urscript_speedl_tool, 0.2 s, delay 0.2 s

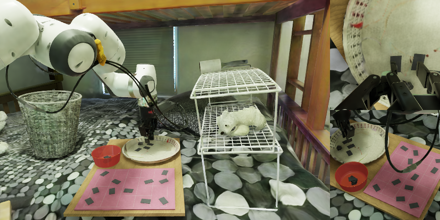R -90 435 961, -1 100 -1, -45 -1 -89, 36. Camera 488, -1 29 96, 100 4 0

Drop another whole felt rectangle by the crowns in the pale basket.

speedl(in_tool([0.045, 0.253, -0.007, -0.02, -0.02, 0.08]), a=5)
rq_move(151)
